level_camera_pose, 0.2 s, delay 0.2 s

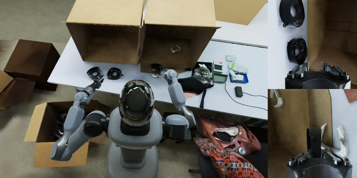R 245 1148 818, -15 69 71, -19 69 -70, 21. L -248 1072 669, 38 39 84, 2 -91 41, 34. Camera 1242, 1 89 46, 100 -1 0
R561787454485569571481569430021 L438768417538539584502409541034

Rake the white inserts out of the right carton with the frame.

R561786428484571568482566427000 L438768417538539584502409541035
